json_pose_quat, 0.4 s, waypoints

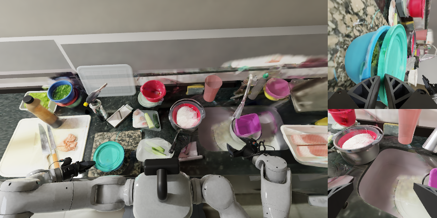R 257 -407 196, 75 34 -57, 39 -92 -3, 89. L 177 386 140, 45 -77 -46, 23 -40 89, 14. Camera -86 -5 1136, 52 -1 -85, -2 -100 0
{"right": {"position": [0.257, -0.407, 0.196], "rotation": [0.106, -0.870, -0.171, -0.450], "gripper": 0.089}, "left": {"position": [0.177, 0.386, 0.140], "rotation": [0.501, 0.826, 0.220, 0.136], "gripper": 0.014}}

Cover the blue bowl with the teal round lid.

{"left": {"position": [0.177, 0.385, 0.136], "rotation": [0.505, 0.824, 0.221, 0.134], "gripper": 0.029}}
